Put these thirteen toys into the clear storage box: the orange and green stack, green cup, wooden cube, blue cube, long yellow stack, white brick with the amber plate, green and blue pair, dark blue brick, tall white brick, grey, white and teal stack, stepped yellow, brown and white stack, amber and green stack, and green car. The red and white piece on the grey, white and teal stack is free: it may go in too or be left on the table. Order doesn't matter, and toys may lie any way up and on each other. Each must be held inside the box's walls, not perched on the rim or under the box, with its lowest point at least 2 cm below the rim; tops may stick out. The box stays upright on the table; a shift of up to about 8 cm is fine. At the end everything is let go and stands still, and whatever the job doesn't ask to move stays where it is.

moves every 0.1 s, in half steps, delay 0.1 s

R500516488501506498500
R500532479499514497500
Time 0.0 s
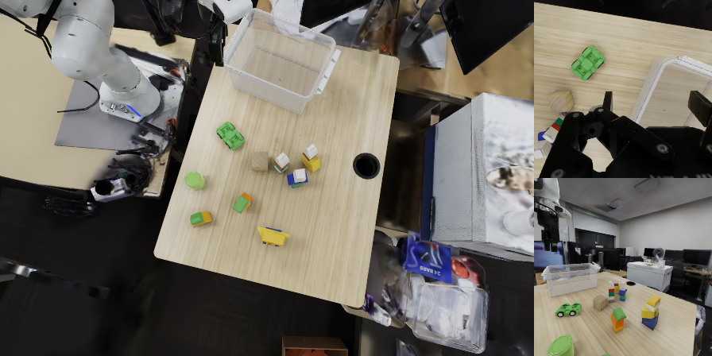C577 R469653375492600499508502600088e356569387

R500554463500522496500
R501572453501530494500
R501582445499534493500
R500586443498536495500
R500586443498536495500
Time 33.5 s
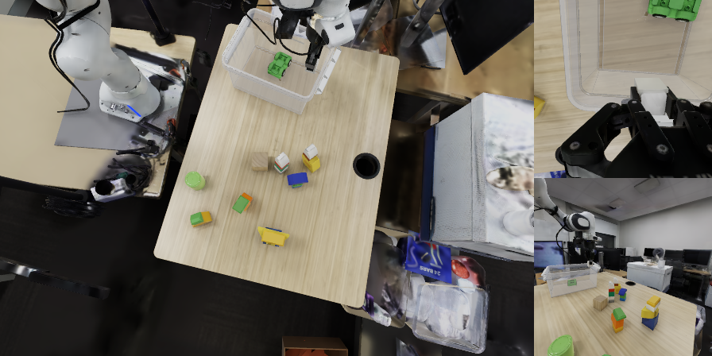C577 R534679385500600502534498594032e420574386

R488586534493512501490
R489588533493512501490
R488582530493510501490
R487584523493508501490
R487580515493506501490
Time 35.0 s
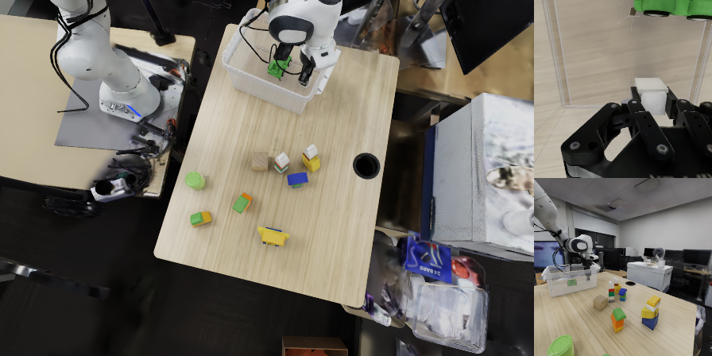C577 R534711392500600501540499592032e433583389

R484512505
R482512504
R482510504
R483506502
R483506502
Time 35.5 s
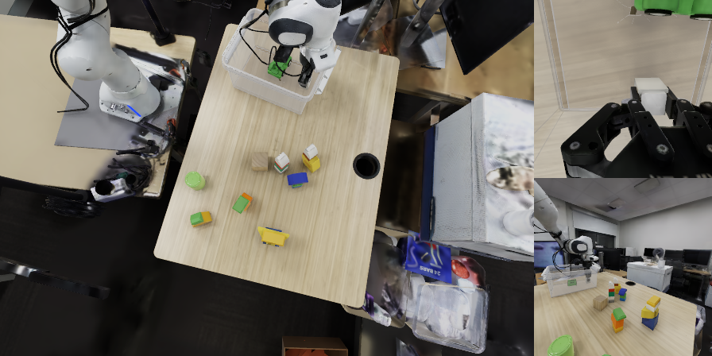C577 R535713392500600501540499592032e434584389

R483506502
R483506502
R483506502
R483506502
R483506502
R482504504
R482504504497502501514
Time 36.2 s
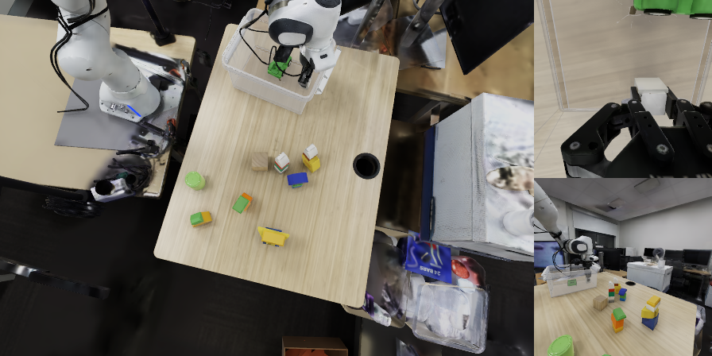C577 R535713392500600501541499591032e434584389

R482504504497502501511
R482504504497502501511
R485502503497502501505
R490498501
R494494499
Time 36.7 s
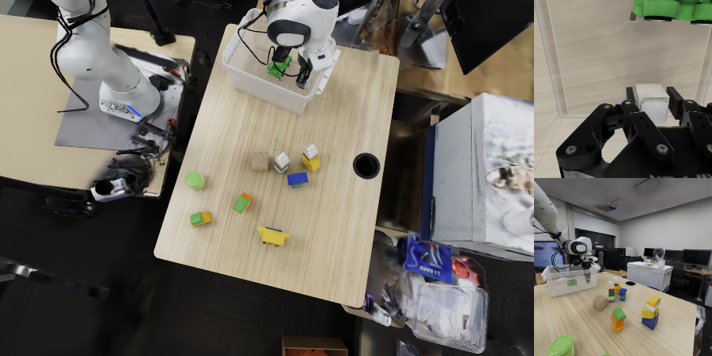C577 R533715393500600501541499591043e434584389

R497490494
R498490492
R497490494
R496494495
R496496500
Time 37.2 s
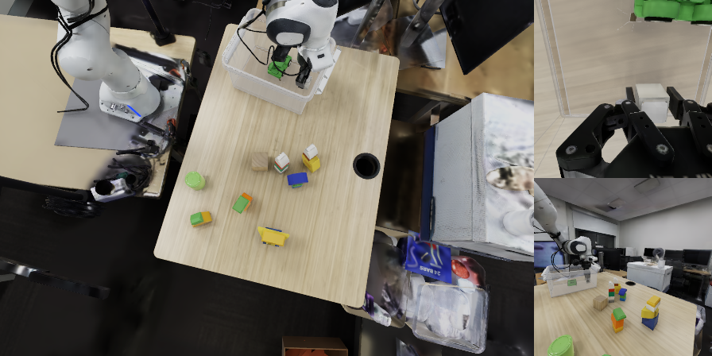C577 R533714393500600500542500591043e433583390

R497480501
R497462501
R497436498
R492416493
R478392469498496503500
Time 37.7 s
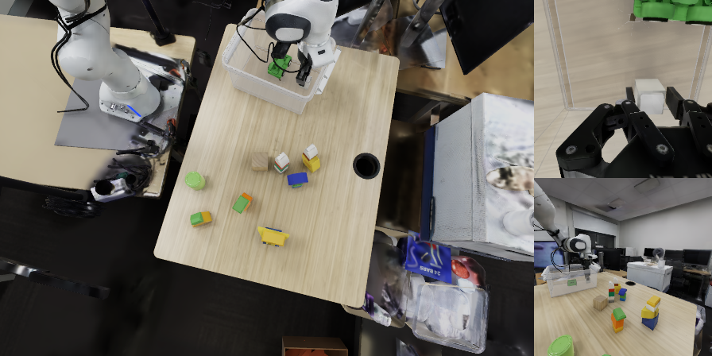C577 R533707392501600500541500591043e429580389

R468374447500492504500
R456366427501486503500
R448364416501482503500
R447386418502482501500
R452406427503482504500
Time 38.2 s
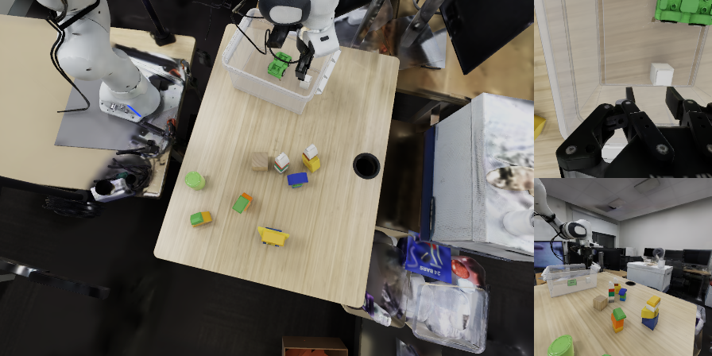C577 R527683380501600498537501593043e417573386

R452440430503482504500
R453466428503482504500
R453488421501480503537
R451498415501480503536
R452500414502478501533
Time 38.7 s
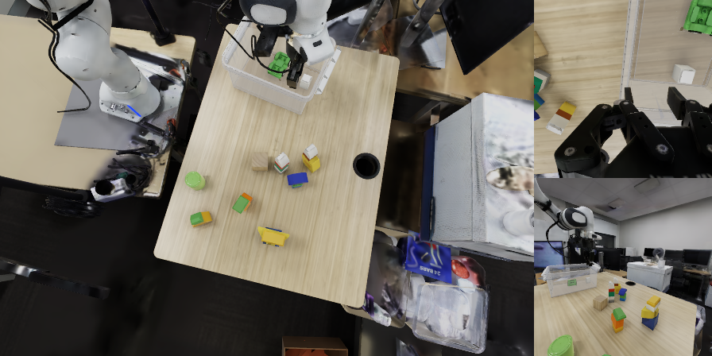C577 R519675366500600499530501595055e407569382

R454502415502478501524
R457502414503478499515
R461512418501480498507
R464524420501480498500
R467538424499480497500
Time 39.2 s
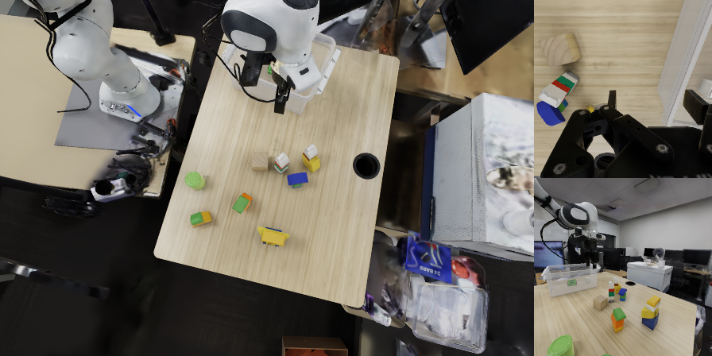C577 R509677350499600499521501598080e402568380

R469548425499480497500
R472552427499482497500
R473554425501482498500
R477556423501482498500
R481560423501482498500
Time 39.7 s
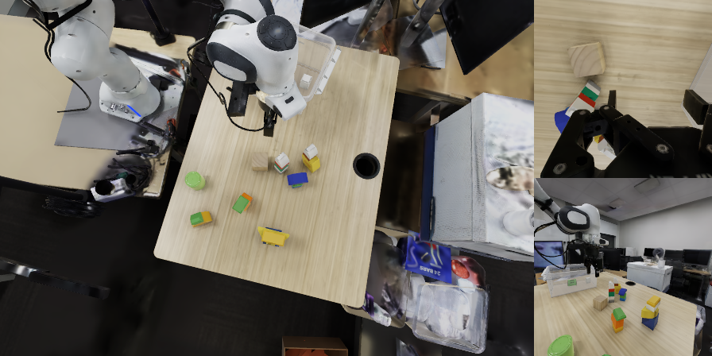C577 R501686337499600499512501599080e402568378

R484562422501484498500
R487560429502484497500
R492554436502486497500
R497546448502488497500
R505532462504490497500
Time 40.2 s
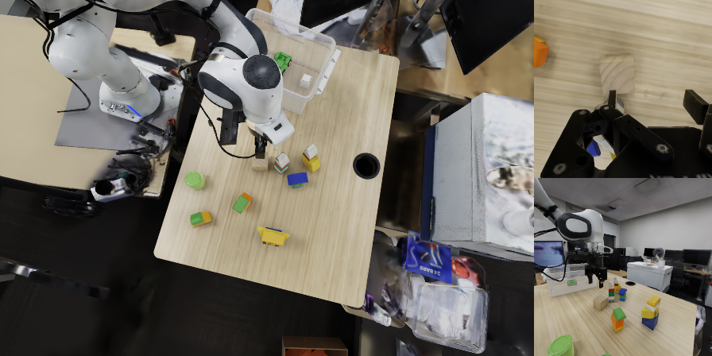C577 R494695325498600498505502600080e405569375

R509526468505492496500
R511522472505492496500
R511522472503494495500
R511522472503494495500
R510522474502494497500
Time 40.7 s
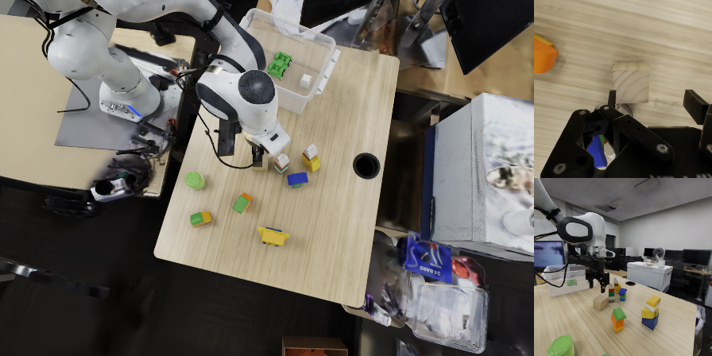C577 R493698321498600498502502600080e407570374

R513518477502496497500
R513518477502496497500
R513518477503494495500
R513516477505494496500
R513514480505496496500
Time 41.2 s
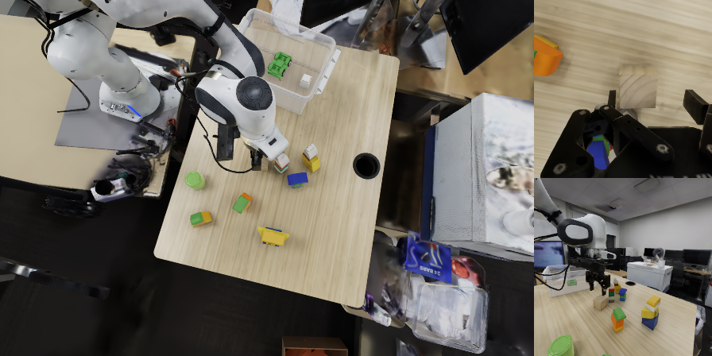C577 R492700319498600498500502600080e408570373

R516510484
R518508487
R520508488
R520508488
R518506487
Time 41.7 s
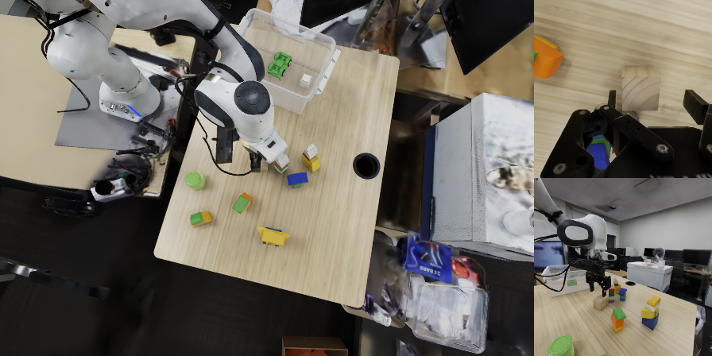C577 R492701318499600499500501600080e409570373

R515504490
R513502493
R510500499
R504498500
hold
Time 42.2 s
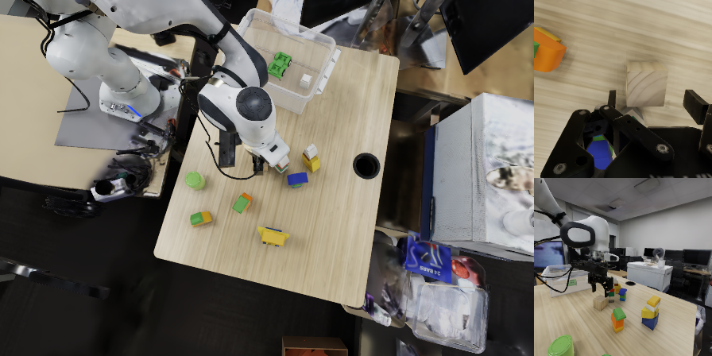C577 R494702317500600500499500600080e411571372

R496498503
R496498503
R496498503
R496498503
R496498503
R496498503
R496498503
R496498503
R496498503
R496498503
R496498503
R496498503
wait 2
R497518501
R497538501
R497552501
R502562497
